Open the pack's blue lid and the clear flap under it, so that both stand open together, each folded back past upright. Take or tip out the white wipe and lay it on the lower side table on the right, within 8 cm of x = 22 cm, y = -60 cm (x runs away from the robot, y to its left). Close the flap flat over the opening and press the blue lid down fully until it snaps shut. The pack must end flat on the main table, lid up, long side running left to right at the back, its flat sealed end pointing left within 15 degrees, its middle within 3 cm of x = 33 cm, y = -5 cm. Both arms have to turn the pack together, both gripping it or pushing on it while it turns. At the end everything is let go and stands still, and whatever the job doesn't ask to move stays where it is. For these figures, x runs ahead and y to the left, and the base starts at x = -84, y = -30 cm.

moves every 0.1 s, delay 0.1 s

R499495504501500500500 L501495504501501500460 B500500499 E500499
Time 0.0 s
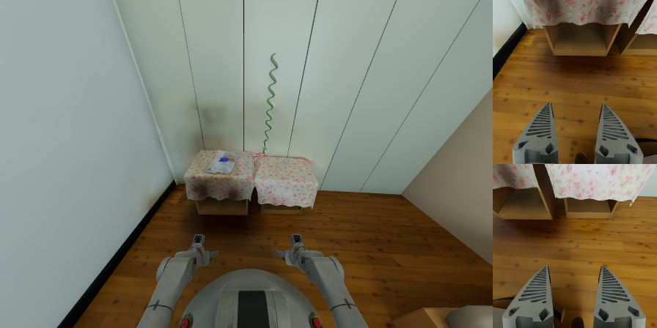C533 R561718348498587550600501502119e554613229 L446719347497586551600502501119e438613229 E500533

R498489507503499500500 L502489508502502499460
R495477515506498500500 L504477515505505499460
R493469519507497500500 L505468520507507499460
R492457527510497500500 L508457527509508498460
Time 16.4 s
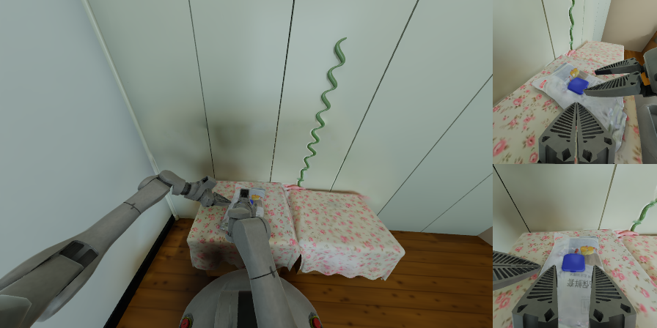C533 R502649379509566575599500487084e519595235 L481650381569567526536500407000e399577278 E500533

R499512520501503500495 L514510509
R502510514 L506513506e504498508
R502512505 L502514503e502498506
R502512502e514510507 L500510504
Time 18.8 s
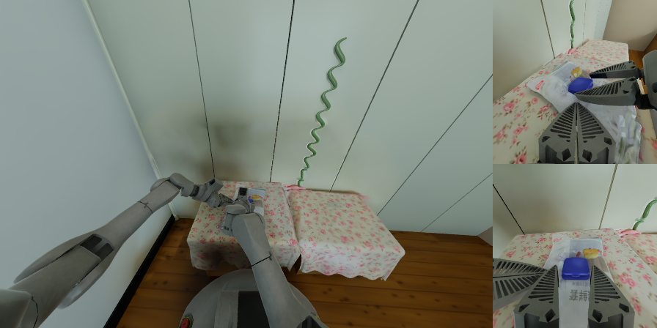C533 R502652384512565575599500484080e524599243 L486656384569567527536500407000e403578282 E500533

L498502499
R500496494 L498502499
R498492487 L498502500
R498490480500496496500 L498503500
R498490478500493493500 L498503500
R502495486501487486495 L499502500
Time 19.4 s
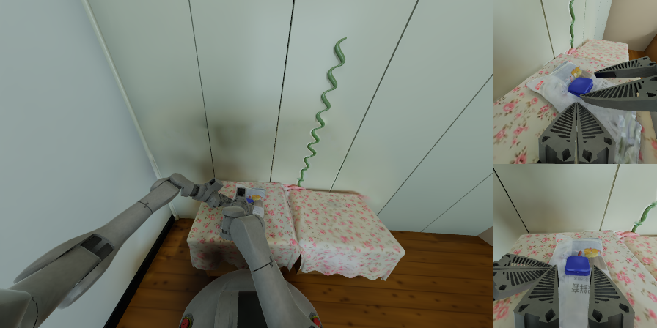C533 R499647378510564576599496490080e526600240 L486656384569567527536500407000e403577282 E500533

R504499493501482480495 L499502500e497495502
R506499499502480478490 L499502500e497495502
R506496502503479478494 L498501500
R507496503503479478493 L498502499
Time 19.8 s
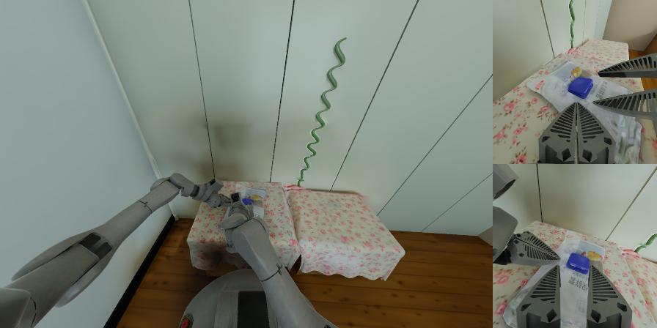C533 R498647375505560580594469518067e538606242 L486656384569567527536500407000e402577283 E500533

R509496504503480478500 L498502500
R509496504504480478494 L499502500
R508495505504480478500 L499502499
R509494506504480477494 L499502500
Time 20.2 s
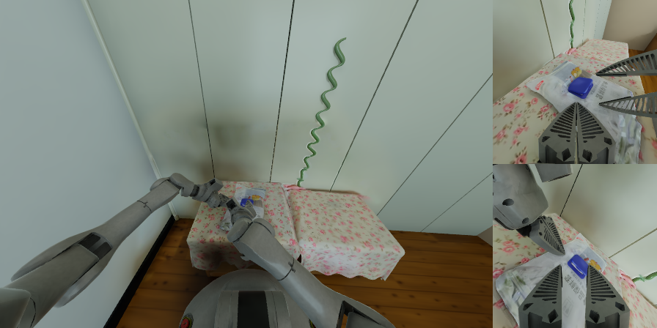C533 R497647374498557582575446539060e554608252 L486656384569567527536500407000e402576283 E500533

R509494507503480477500 L499502500
R513489511505478474494e562457590 L499502500
R519488514506476471500e556446587 L499502500
R522482521507478473494e543441576 L499502500
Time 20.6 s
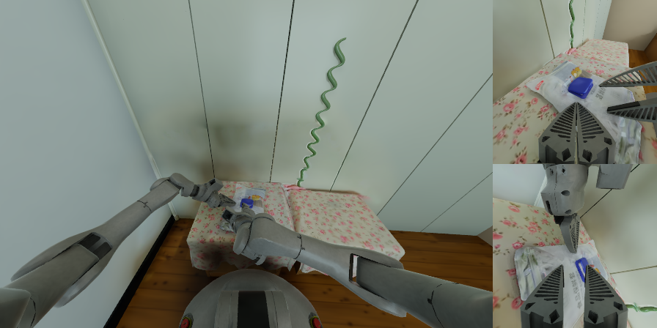C533 R496650370489559580536427558050e575598278 L486656384569567527536500407000e402576283 E500533

R514478523507480478500 L499502500
R504482516505482481494 L499502500
R501484513505483483500 L499502500
R498486510504487488500 L499502500
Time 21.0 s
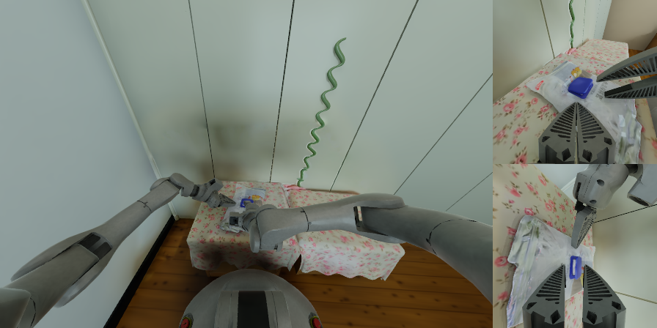C533 R500648373484559579496419559041e585578299 L486656384569567527536500407000e402576283 E500533

R497486509503491493500 L499502500
R496491505502496497500 L499502500
R496493503 L499502500
R498497501 L499502500
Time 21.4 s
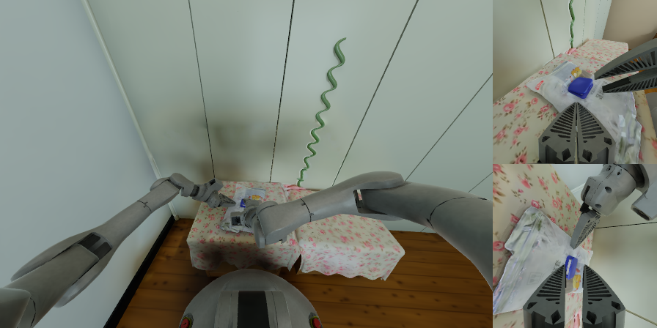C533 R499644375482557580486418555041e585570305 L486656384569567527536500407000e402576283 E500533

L499502500
L499502500
L499502500
L499502500
L499502500
L499502500
L499502500
L499502500
L499502500
L499502500
R500507504 L499502500
R501514508499499500500 L499502500
R502516514e500487508 L499502500
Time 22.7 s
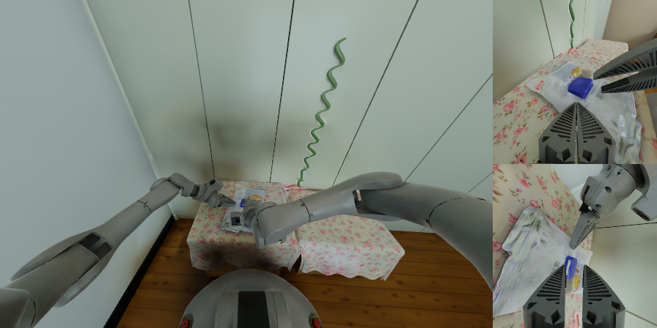C533 R500647376482558579486419556041e585569306 L486656384569567527536500407000e402576283 E500533

R501511521 L499502500
R500504522 L499502500
R501500519 L499502500
R501492516 L499502500
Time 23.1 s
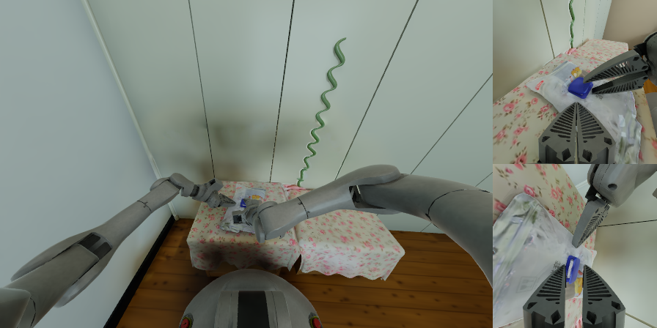C533 R500651382481558579486419556041e585565308 L486656384569567527536500407000e402576283 E500533

R501487514e500480510 L499502500
R502481517e501474512 L499502500
R502475522 L499502500
R503478526 L499502500
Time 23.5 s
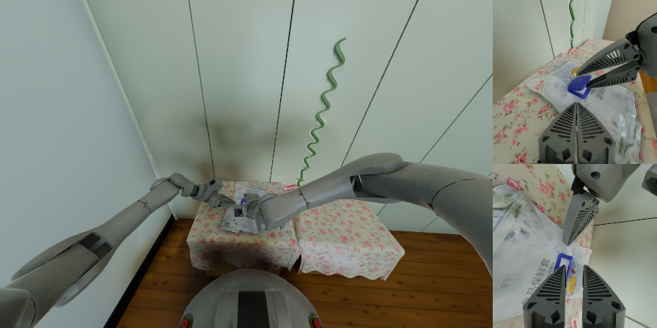C533 R501644388481558579486418556041e585558311 L486656384569567527536500407000e402576283 E500533

R505483527 L499502500
R505488531 L499502500
R505493532 L499502500
R503499526 L499502499
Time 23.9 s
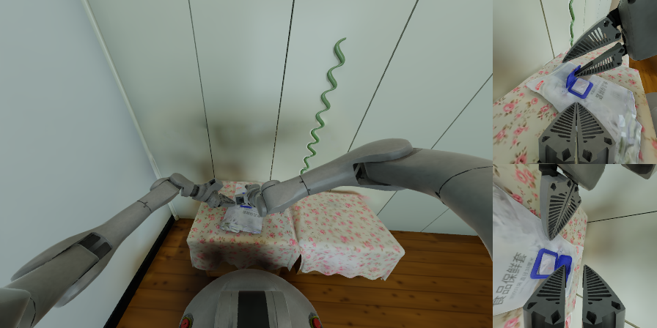C533 R503641397481558579486419557041e586552313 L486656384569567527536500407000e402576283 E500533

R502501520 L499502500
R502501507500496500500 L499502500
R502499498500492500500 L499502500
R503497491500485500500 L499502500
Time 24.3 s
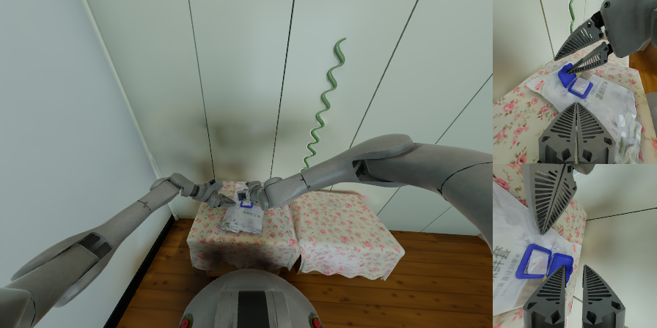C533 R504642402479558578484419556041e588548313 L486656384569567527536500407000e402576283 E500533

R504496487501480500500 L499502500
R507494484501477501500 L499502500
R507493482500475502500 L499502500
R507494485500477501500 L499502500
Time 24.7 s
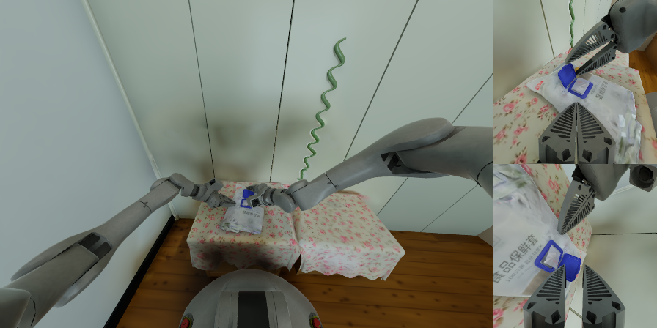C533 R505643393453558566465419547041e601537309 L486656384569567527536500407000e402576283 E500533

R507496490500480501500 L499502500
R506507492500489500500 L499502500
R507517493 L499502500
R504520492e503516497 L499502500
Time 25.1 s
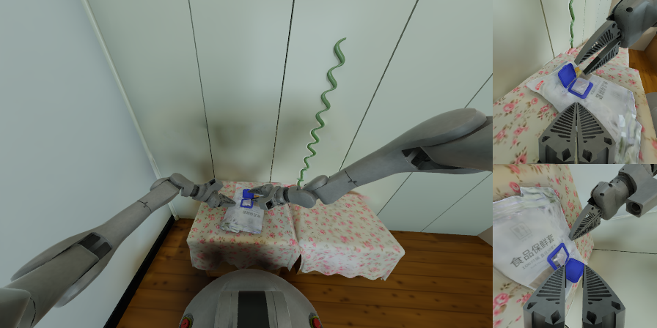C533 R507644389441558557458418540041e607533305 L486656384569567527536500407000e402576283 E500533

R504519493e503516497 L499502500
R499512500 L499502499
R493507504 L499502500
R490505506 L499502500
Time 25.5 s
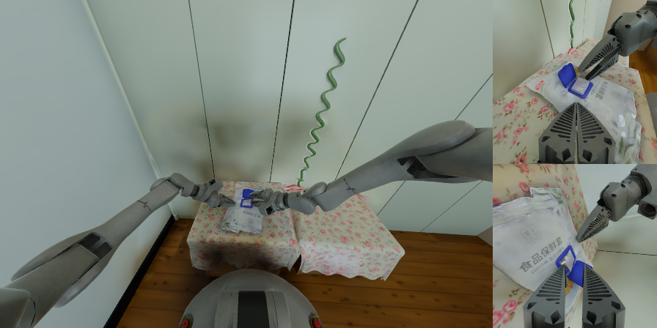C533 R506649388441557557458418539041e606538305 L486656384569567527536500407000e402576283 E500533

R491506506 L499502500
R492500504 L499502500
R493495502 L499502500
R490490502 L499502500
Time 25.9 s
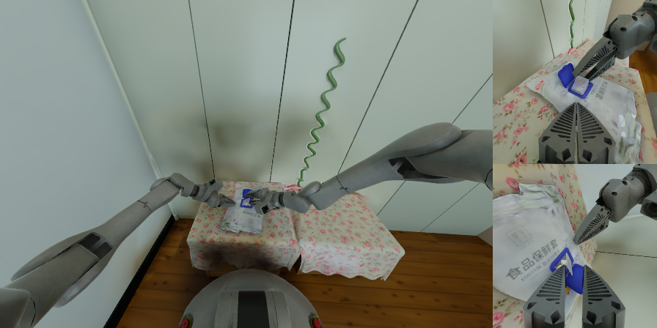C533 R502649389441558557458418540041e603539307 L486656384569567527536500407000e402576283 E500533

R487487503 L499502500
R485489504 L499502500
R483493504 L499502500
R485498503 L499502500
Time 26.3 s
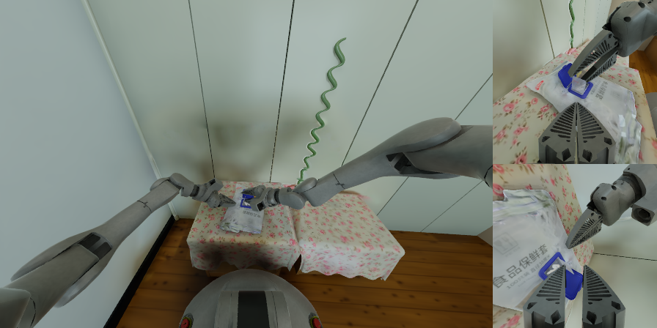C533 R497645390441558557458418540041e602538308 L486656384569567527536500407000e402576283 E500533

R489502502 L499502500
R498504500495502500500 L499502499
R504503499491503499500 L499502500
R510500499484505499500 L499502500
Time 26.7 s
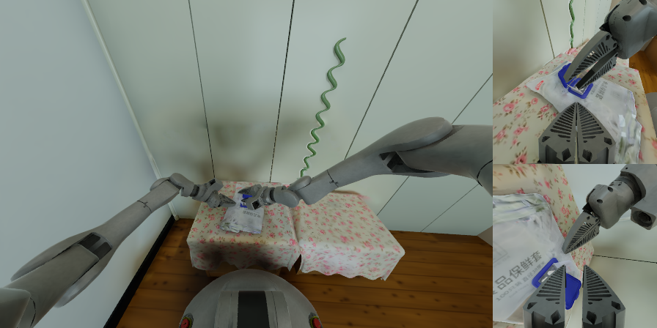C533 R494646390443562554458421545041e599537310 L486656384569567527536500407000e402576283 E500533

R513496500479507499500e504490499 L499502500
R515494501475509499495e502492500 L499502500
R518496499473510499495 L499502500
R515496500473509499500 L499502500
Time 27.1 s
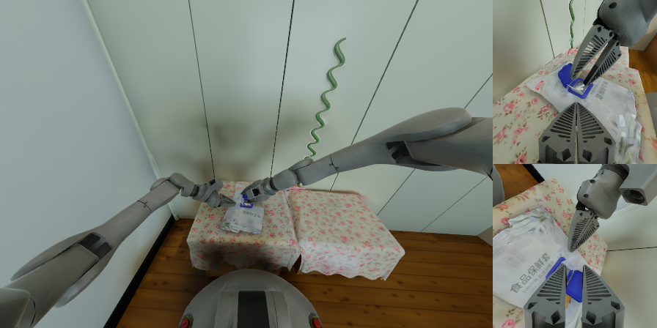C533 R499646388449577538463440571037e599535310 L486656384569567527536500407000e402576283 E500533

R512496500473509498500 L499502499
R506500501477514496495 L499502500
R502504501481518494495 L499502500
R498507500484521492494e467506513 L499502500
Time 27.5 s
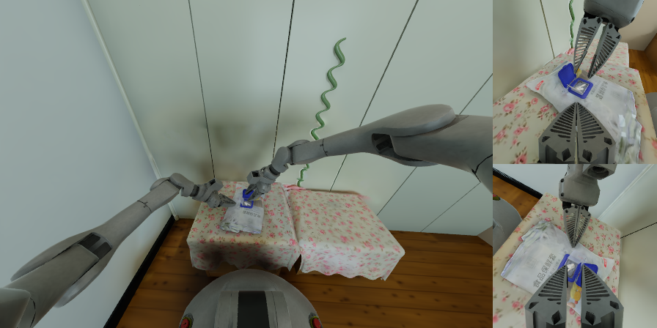C533 R504645388459590515480475595030e589535315 L486656384569567527536500407000e402576283 E500533

R496508501485523491500e460509513 L499502500
R496511498485522491495 L499502500
R494509499486520492500 L499502500
R493506499490515494500 L499502500
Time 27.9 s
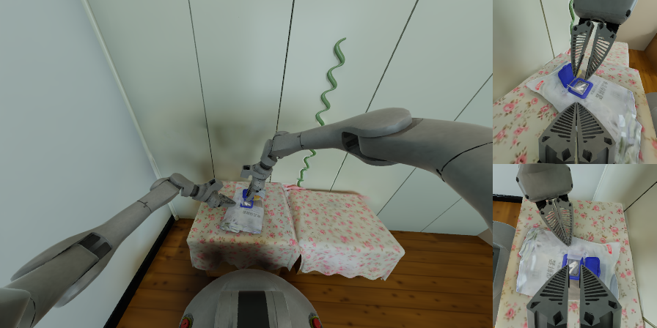C533 R503647389473596507509496599023e575538319 L486656384569567527536500407000e402576283 E500533

R493505499494510496500 L499502500
R495503498497504498500 L499502500
R497501498 L499502500
L499502500
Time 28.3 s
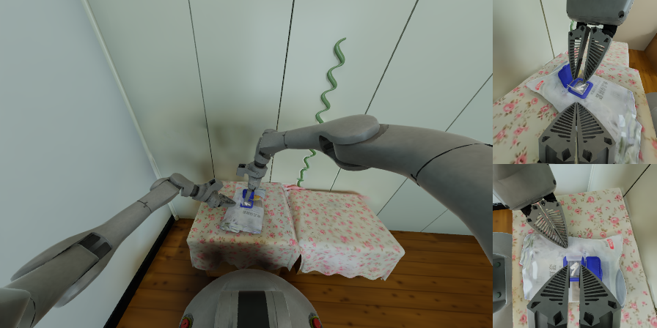C533 R501648389477597504517500598023e565541319 L486656384569567527536500407000e402576283 E500533

L499502500
L499502500
L499502500
L499502500
L499502500
L499502500
L499502500
L499502500
L499502499
L499502499
R500508500 L499502500
R500515500500501501500 L499502500
R500519499 L499502500
